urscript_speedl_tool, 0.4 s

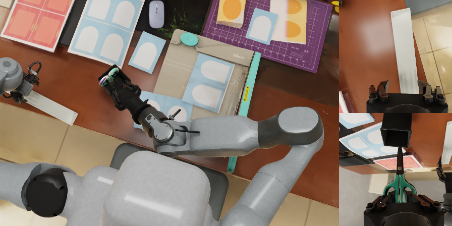R -186 1321 411, -60 37 71, -72 12 -68, 22. L -495 1525 423, 0 100 7, -55 6 -83, 65. Camera 1589, 0 97 22, 100 0 0

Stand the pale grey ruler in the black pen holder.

speedl(in_tool([-0.001, -0.001, 0.000, 0.00, 0.00, 0.00]), a=5) # right
rq_move(255) # right
speedl(in_tool([-0.028, 0.016, 0.036, -0.07, 0.06, -0.17]), a=5) # left
rq_move(67) # left
